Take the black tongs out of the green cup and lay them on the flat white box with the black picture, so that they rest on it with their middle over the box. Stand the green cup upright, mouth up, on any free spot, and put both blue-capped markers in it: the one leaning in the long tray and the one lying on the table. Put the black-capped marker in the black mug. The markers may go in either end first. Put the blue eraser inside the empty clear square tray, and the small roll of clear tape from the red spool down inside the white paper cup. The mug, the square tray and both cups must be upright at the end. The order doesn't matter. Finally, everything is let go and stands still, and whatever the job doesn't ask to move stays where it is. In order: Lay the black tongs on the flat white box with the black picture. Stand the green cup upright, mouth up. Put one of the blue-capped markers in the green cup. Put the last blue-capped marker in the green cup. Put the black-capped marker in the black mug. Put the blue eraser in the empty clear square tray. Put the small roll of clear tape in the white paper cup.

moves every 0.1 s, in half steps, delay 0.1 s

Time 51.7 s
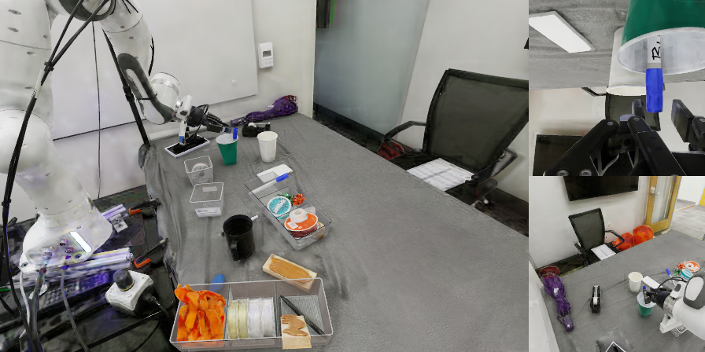C535 R467613505584552516482498598038e403490419

R606512353490502546500
R613522358489502564500
R603522376490504570500
R578512424494500555500
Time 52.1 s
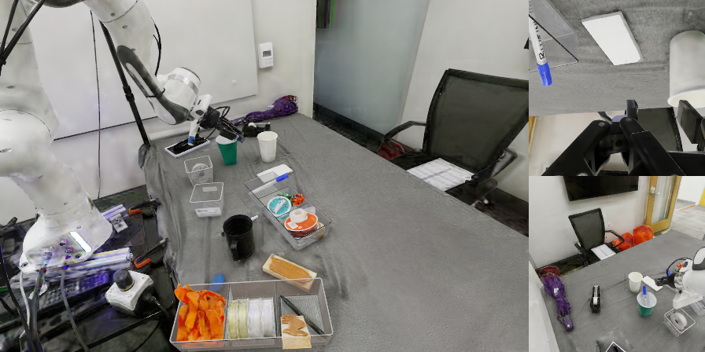C535 R484616480568573508487500599040e403485408

R564512452497498549500
R548516471498496545500
R554524468499498547500
R558528465501496546500
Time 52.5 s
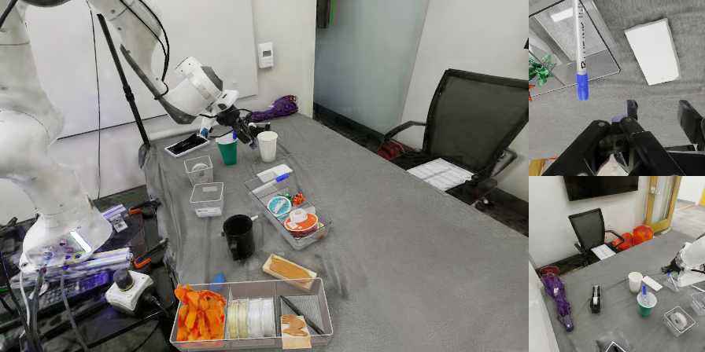C535 R493616470549587503491501600040e407486402

R574532453499498553500
R563530463502496544500
R581532448500498555500
R581530446500500555500
